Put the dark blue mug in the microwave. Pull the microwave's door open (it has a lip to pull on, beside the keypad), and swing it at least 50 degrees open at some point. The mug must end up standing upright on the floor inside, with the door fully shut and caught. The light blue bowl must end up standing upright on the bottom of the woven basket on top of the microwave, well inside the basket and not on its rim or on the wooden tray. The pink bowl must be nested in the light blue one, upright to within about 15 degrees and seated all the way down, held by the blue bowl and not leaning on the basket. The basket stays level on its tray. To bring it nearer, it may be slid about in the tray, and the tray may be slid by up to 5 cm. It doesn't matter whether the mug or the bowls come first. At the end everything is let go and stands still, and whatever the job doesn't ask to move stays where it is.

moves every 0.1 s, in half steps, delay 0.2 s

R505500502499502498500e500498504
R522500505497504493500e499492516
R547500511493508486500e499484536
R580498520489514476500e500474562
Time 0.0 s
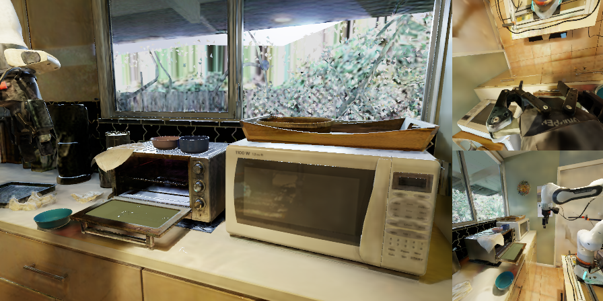C511 R407532385525596490422526556088e340480284

R612496532487518467500e505466590
R638498544481522460500e515458617
R661502555480522457500e530454639
R679510566479520455500e551454655
R696520574479516455500e575460664
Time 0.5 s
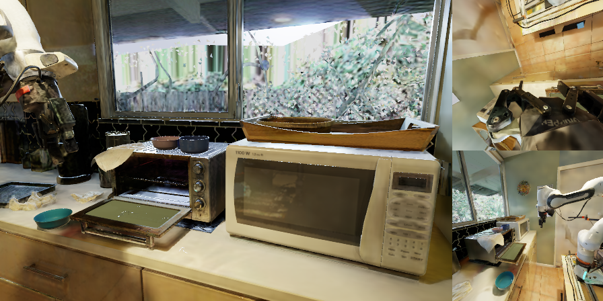C511 R422532388539590481432542560088e341476294

R708534581480512457500e601468665
R718552588484506461500e629480658
R723570594491500467500e656492644
R726590595501496473500e679508624
R725606593510492478500e698524597
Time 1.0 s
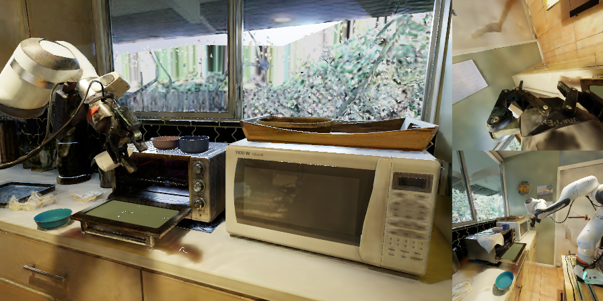C511 R458538399561571466453567557088e353471319

R720618587519490484500e709540570
R715622578528490489500e715558539
R712618566539490493500e720572503
R715610554553490495500e724586464
R712596533564494499500e717600431
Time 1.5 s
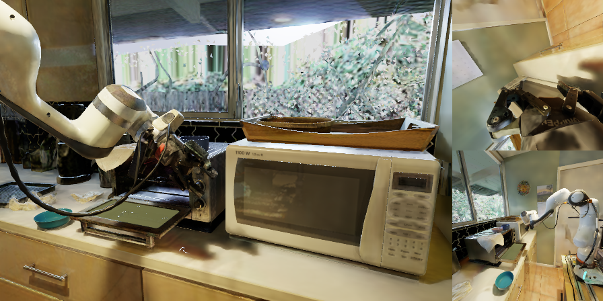C511 R499559412573563474460570559088e388476333

R702572511569498501500e695610407
R688544491572502499500e667616389
R676514471573506497500e638618376
R667492446574510494500e612618370
R657476424571512491500e587614369
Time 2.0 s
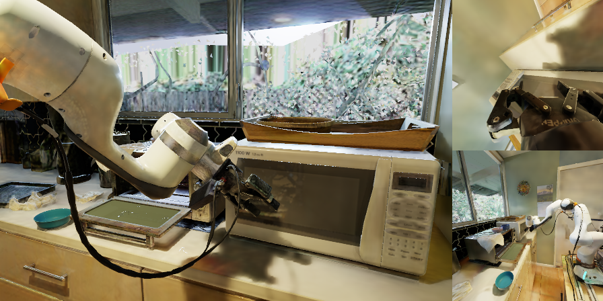C511 R532573411575566498460548578088e417490322

R645464408566512489500e567610374
R627460399560514487500e547602383
R607460399552514489500e532592399
R585462407544512490500e520578416
R564468428535508490500e512562437
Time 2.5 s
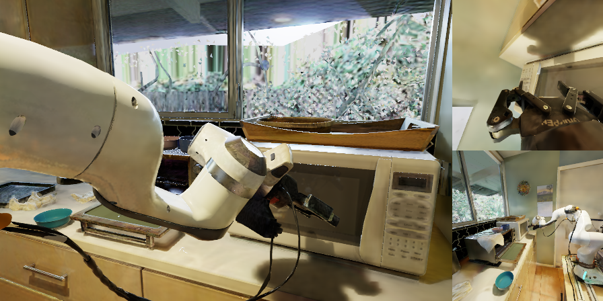C511 R560569393580558516470517594088e431507300

R542474454525506493500e507542459
R522482481515502495500e506524480
R511486499507500497500
R503488507
R503488505
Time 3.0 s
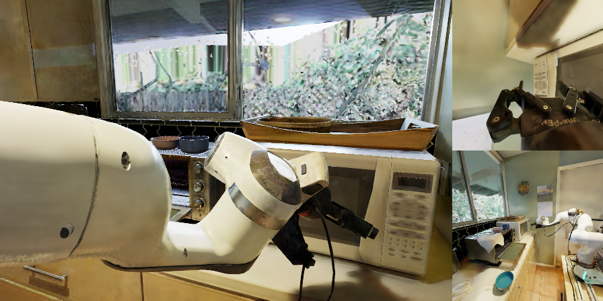C511 R570565380583552521475501597088e433517289

R504490503
R503492501
R503492501
R503494501
R502496499
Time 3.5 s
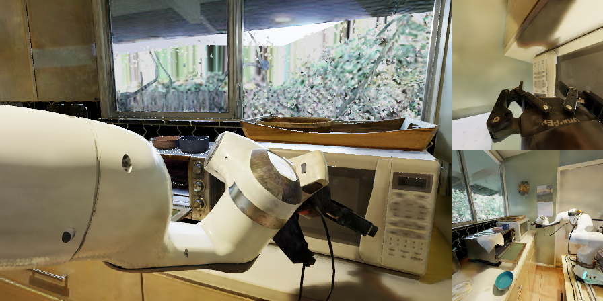C511 R570564381583551522475500597088e434518289

hold
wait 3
R510500507e506506508
R532502527499500503500e524532528
R562516553499498507500e546568560
R583552574496496515500e563604592
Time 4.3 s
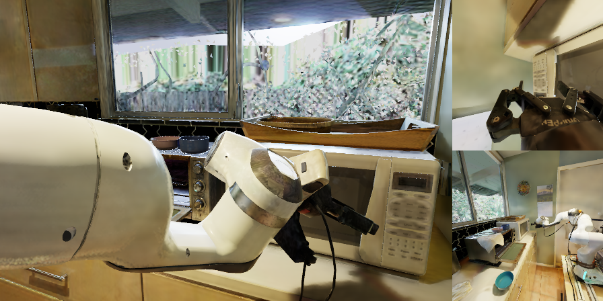C511 R570563381584550522475500597088e435519290

R589600582494496525500e569632614
R578636576492494530500e560640620
R558636557493494528500e544622599
R537604527494496520500e525586563
R523566502496498515500
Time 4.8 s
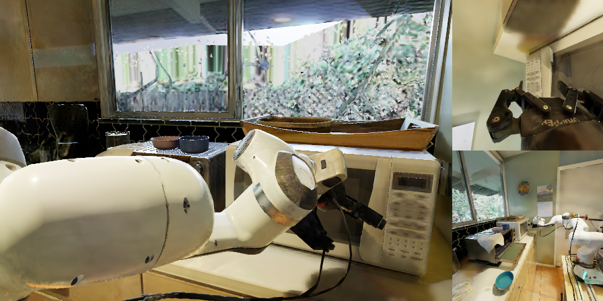C511 R582570395580555523472501596088e442531303

R514534487496500511500
R506518484498500510500
R500518487498500510500
R497522493498500510500
R495524494497498508500
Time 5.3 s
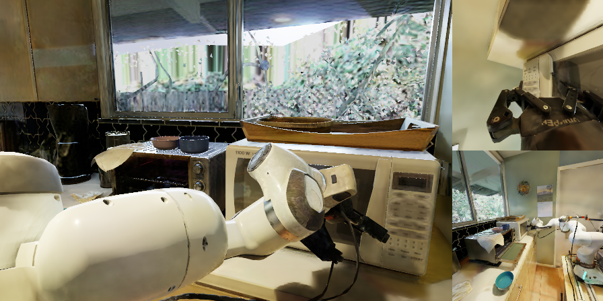C511 R586578397578558523472500596088e445539311

R496520497498498505500
R496514497
R498506496
hold
R499496498
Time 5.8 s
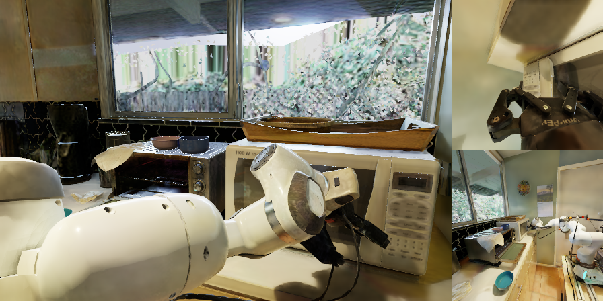C511 R585581397575562523471500596088e445541311

R499496498
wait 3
R513498499
R525498497
R538498496
R546500498
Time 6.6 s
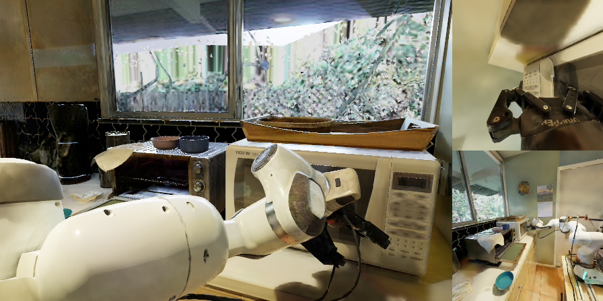C511 R586581396575562523471500596088e445541311

R547504502
R546506503
R537508498
R530508493502504499500
R524508485
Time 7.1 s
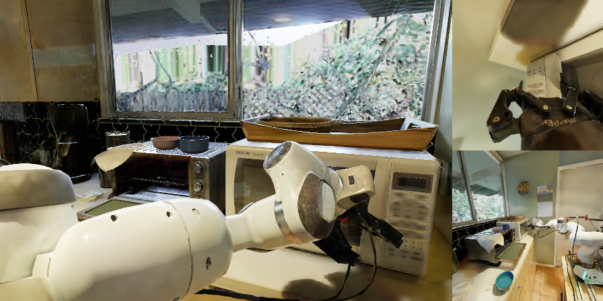C511 R591579395575562523470501596088e446544316

R518506478500506500500
R516504473500506500500
R513504467498508501500
R511504462499508503500e499486494
R508504456499510503500
R507504453496510502500
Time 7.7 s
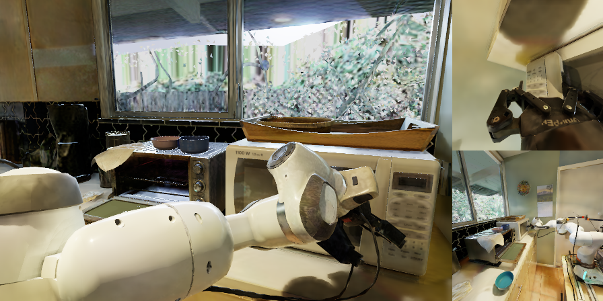C511 R593580395575562523471499596088e446545319

R505502449495510498500
R501502445495512498500
R499502441496512500500
R498502439496512500500
R498500439493512499500
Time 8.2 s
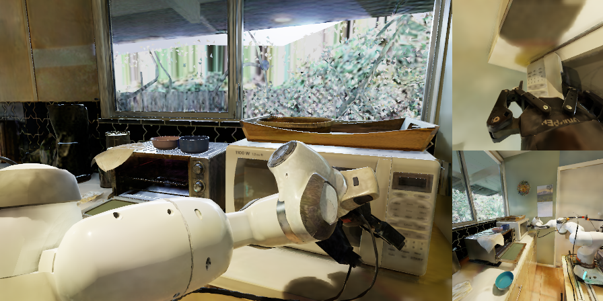C511 R592580394574564523472497596088e446544318

R496500440493512499500
R496500440493514499500
R496500440493514499500
R496500440491514500500
R496500440491514500500
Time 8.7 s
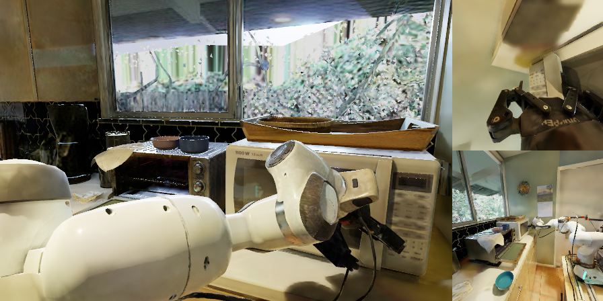C511 R590580391573564522474496596088e445542313

R494498445492514497500
R491496453494512496500
R491494451494512496500
R487494449492512497500
R485494445492514497500
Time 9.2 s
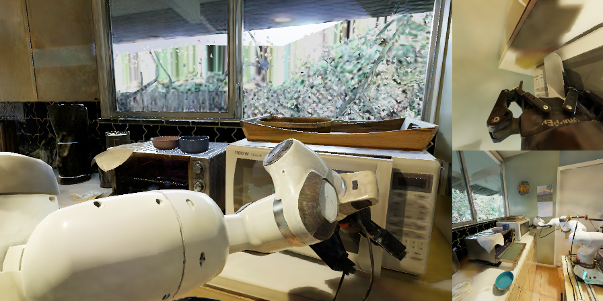C511 R588581386572566519478496598088e444538308

R480494439492516497500
R476494434492516497500
R467494425491518500500
R462494418491520500500
R454492411489522501500
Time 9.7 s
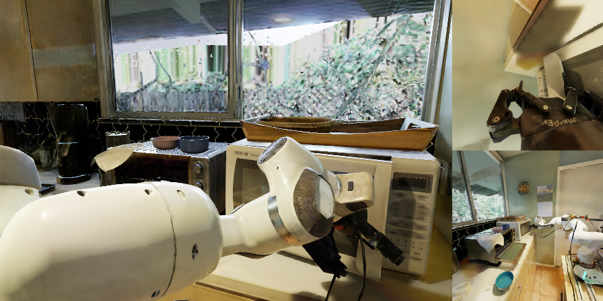C511 R584581382572568515483496598088e443534303

R447492406489524501500
R438492401490524502500
R432492397490526502500
R423490397490526502500
R419490397491528504500
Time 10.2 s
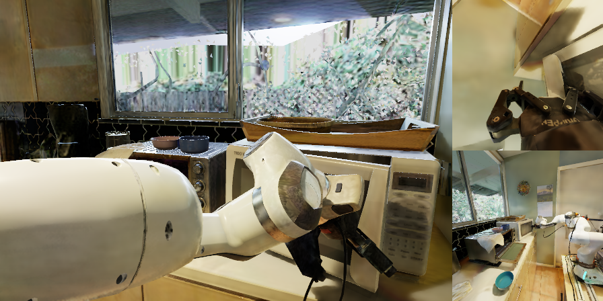C511 R575582372570571508492496600088e439526294

R431490409492524502500
R428490412492524502500
R423490415493524503500
R418490415493526503500
R412488415493526503500
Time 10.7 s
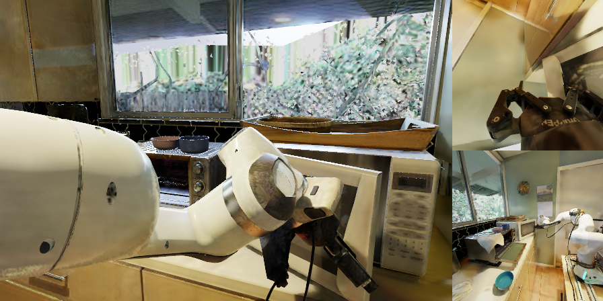C511 R563582362567574499504497600088e431516285

R406488418495528503500
R405488421495528503500
R403488426495528503500
R403486429494528501500
R404486432494528501500
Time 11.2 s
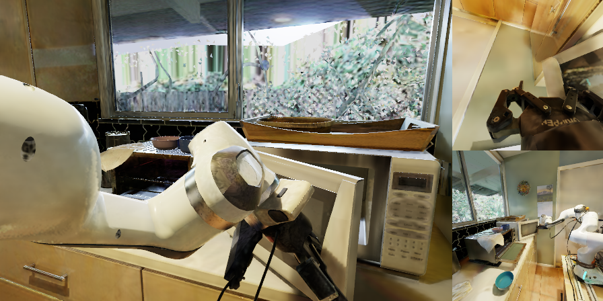C511 R547582353562578492517497599088e422507279

R404486437494528501500
R404484441494528501500
R406484445494528501500
R406484449496530500500
R405484454495530498500
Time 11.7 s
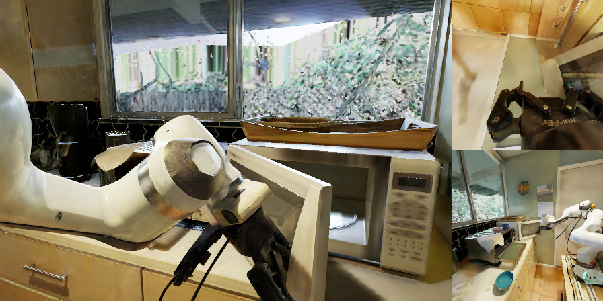C511 R529582347556581484529498596088e411498275

R409484457495530498500
R409484461495530498500
R411484465494530496500
R414484467496530495500
R414484472496530495500
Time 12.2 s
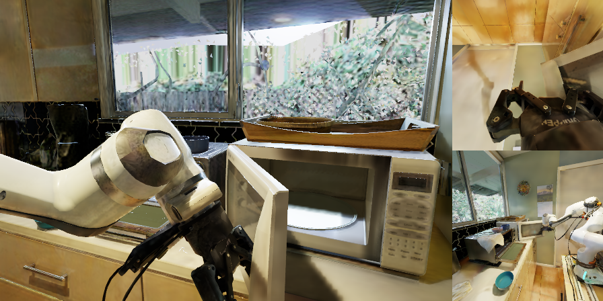C511 R510582343550584477542499591088e400492273

R416484475496530495500
R418484476496530495500
R419484483497530495500
R420484485497530495500
R421484486498530496500
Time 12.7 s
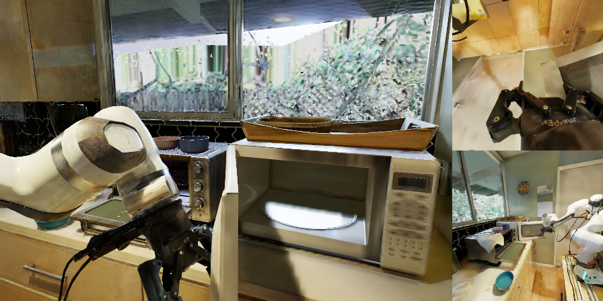C511 R491582344545585471554501584088e393488273

R421486493498532496500
R420486495500532496500e486498493
R422486499500532496500e492502493
R420486504501532497500
R417486508502532499500
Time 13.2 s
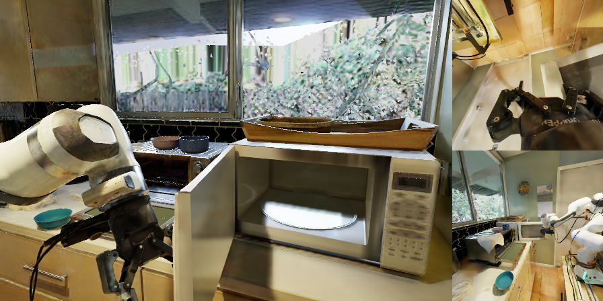C511 R474582347539585465565501576088e389486274

R419486511502532499500
R419486516502534499500
R422486517501534497500
R430486515501532497500
R446486508498526496500
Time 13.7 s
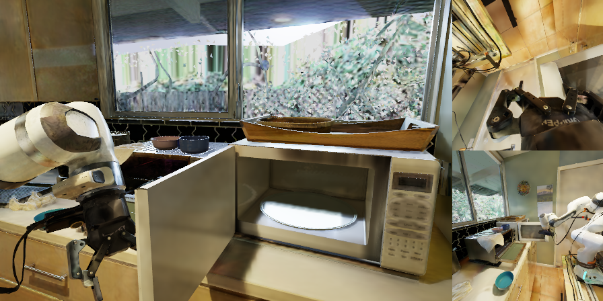C511 R457582353533586462575501566088e389485276

R458486504496524497500
R463486502496524497500
R468486502496524497500
R471486500496522497500
R474486497496520497500e505494515
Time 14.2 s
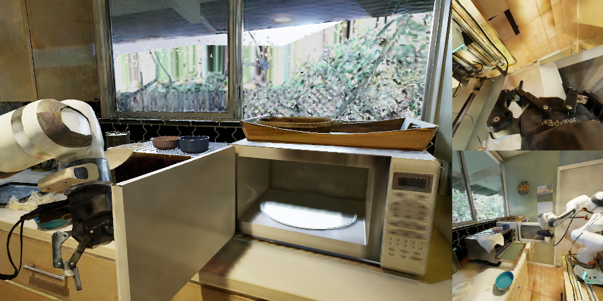C511 R447582358529587461581500559088e390483279

R476486496496520497500
R478486495496518497500
R478486495497518499500
R479486497497518499500
R480486494497516499500
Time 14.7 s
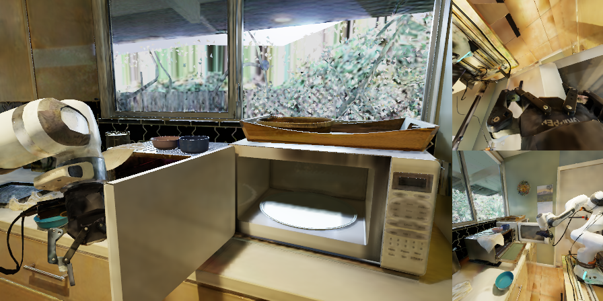C511 R443582361527587460583500555088e391482281

R485486492495516498500
R488486488495514498500
R490486487495514498500
R490486487496512500500
R490486487496512500500
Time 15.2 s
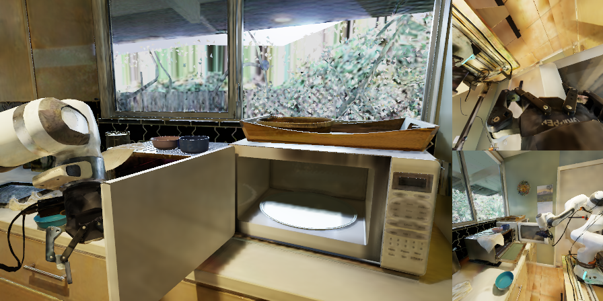C511 R442582362526587459584500554088e391481283

R490486487496512500500
R490486487496512500500
R490486487496512500500
R490486487496512500500
R490486487496512500500
R490486487496512500500
R490486487496512500500
R490486487496512500500
R497486499495512498500
R505486511495512498500
R512486521496512497500
R520486533497510499500
R527486547499508498500
R532484560501504497500
R528472579504498494500
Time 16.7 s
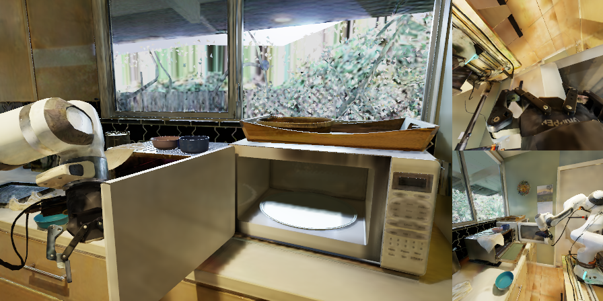C511 R442582362524587456586502551088e391480286

R523464595506492493500
R515454608506478493500
R512446616506468495500
R514440610506458495500
R514436601508452494500
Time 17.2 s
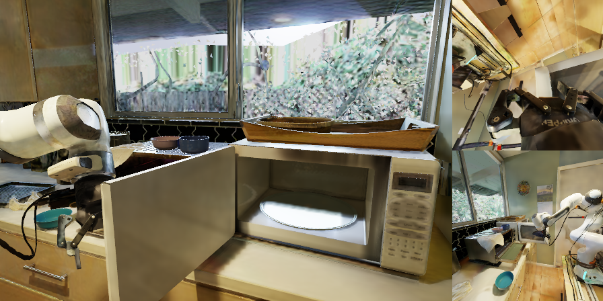C511 R442579372527586456582504557088e393478294

R518434591507446492500
R521432583509444491500
R521432578511442490500
R519430577512442492500
R516432576514440493500
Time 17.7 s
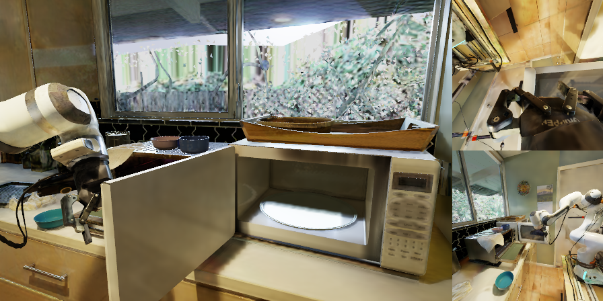C511 R442571383540584464561505579088e393478295

R513434575515440495500e535536444
R513434575515440495500
R511434576515440495500
R511434581515440495500
R512432583514440493500
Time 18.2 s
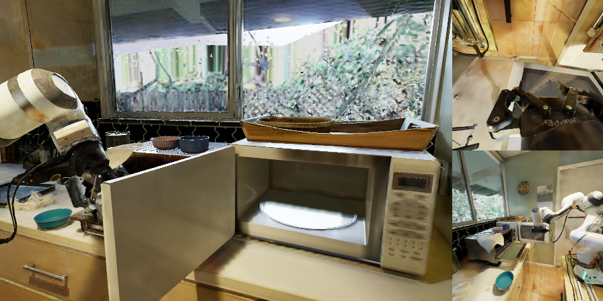C511 R443563390549584478534505594088e396481290

R513430584514440493500
R516428585514440493500
R517428589516440492500
R521426592516440492500
R526426598516442492460
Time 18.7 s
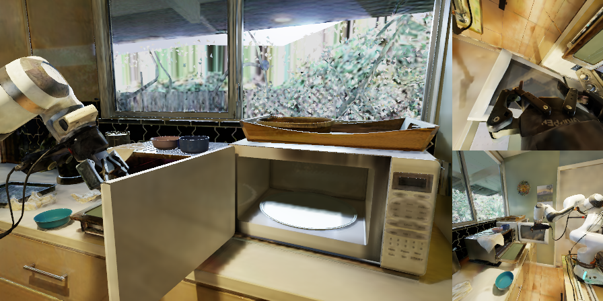C511 R444555400554584497500504600088e401486283

R532426602516442492460
R540424609516444492460e558538506
R544424614517446494460e562536515
R538434595515458495466
R541436598517462494475
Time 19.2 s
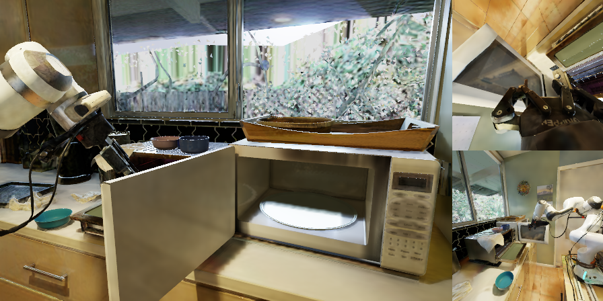C511 R447547415553582520462502593057e407491281

R548436601517464494485
R551436604519466493494
R557438608519468493500
R562440610518472492500
R562442610518474492500
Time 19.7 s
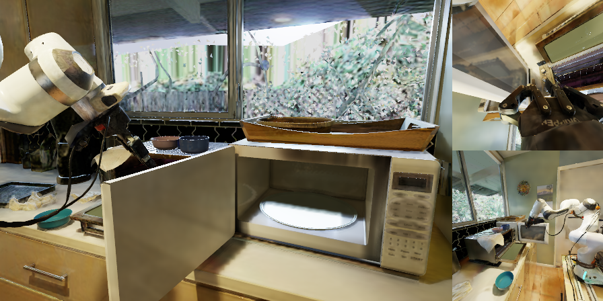C511 R452542427547582533444499583032e414494285

R565442611518476492500
R566442613518476492500
R566442608518478492500
R569442609520478491500
R571442610520478491500
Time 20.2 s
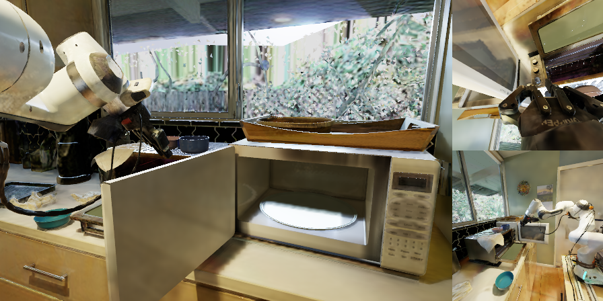C511 R459539442542579544432495573032e421497294

R570444606518480492500
R570446606519480493500
R568446607519480493500
R565450602519480493500
R555456580517484494500
